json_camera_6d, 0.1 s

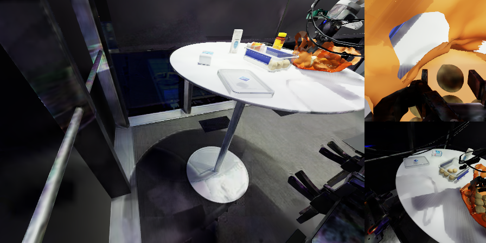R 592 -313 730, -37 70 61, 43 -45 78, 57. Camera 226, 4 -77 -64
{"arm": {"position": [0.592, -0.313, 0.730], "rotation": [-0.821, -0.556, 0.132, 0.432, -0.453, 0.779], "gripper": 0.057}}

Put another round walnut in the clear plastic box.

{"arm": {"position": [0.594, -0.314, 0.728], "rotation": [-0.821, -0.556, 0.131, 0.432, -0.452, 0.780], "gripper": 0.053}}
